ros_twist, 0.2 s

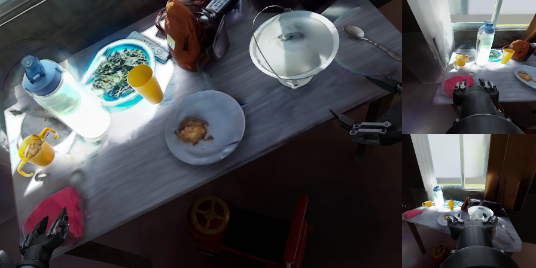R 415 -330 249, 93 26 -27, 28 -96 1, 90. L 531 343 129, 82 -4 -58, -3 -100 3, 49. Camera 141 -97 844, 50 6 -87, -37 -89 -27

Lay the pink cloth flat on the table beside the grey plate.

right_twist: {linear: {x: 0.000, y: 0.000, z: 0.000}, angular: {x: 0.00, y: 0.00, z: 0.00}}
right_gripper: {position: 0.090}
left_twist: {linear: {x: 0.093, y: 0.026, z: -0.094}, angular: {x: 0.06, y: 0.27, z: 0.21}}
left_gripper: {position: 0.037}
